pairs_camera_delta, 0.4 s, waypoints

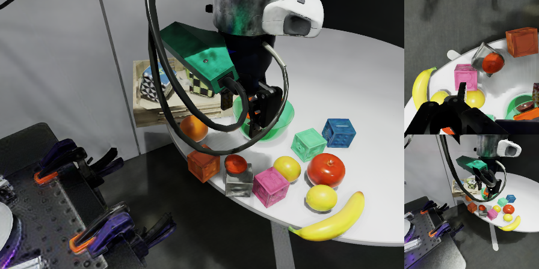R 64 -24 465, 4 71 71, -49 -60 63, 75. Camera 519, -1 -71 -70

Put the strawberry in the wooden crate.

position x=+3 y=+83 z=+99 rotation rx=-0.8 ry=-2.1 rz=+0.8 grip=+1
